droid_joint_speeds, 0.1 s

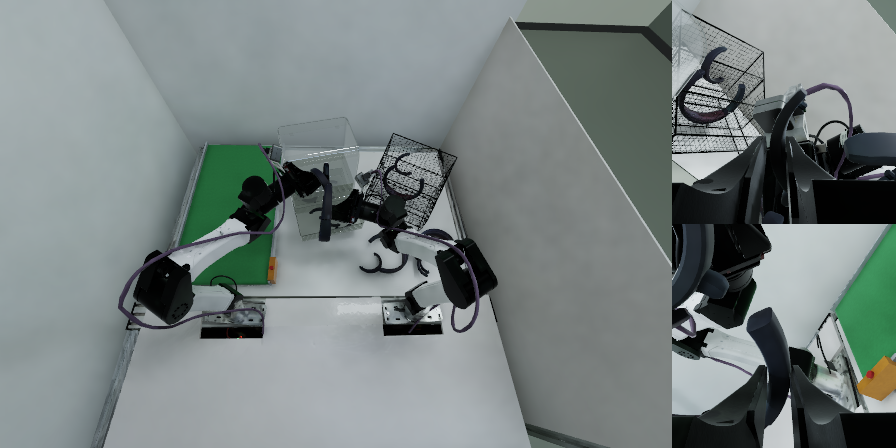R joints 25 80 33 58 -47 73, 236 -6 285, 23 97 13, 44 2 -90, 14. L joints -27 75 48 39 21 -50, 311 9 364, 59 -79 20, -65 -31 70, 12. Camera -164 1 964, 47 -4 -88, -2 -100 4

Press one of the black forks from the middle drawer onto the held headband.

[0.00, 0.00, 0.00, 0.00, 0.00, 0.00, 1.00, -0.01, -0.01, -0.02, -0.02, -0.03, 0.01, 1.00]
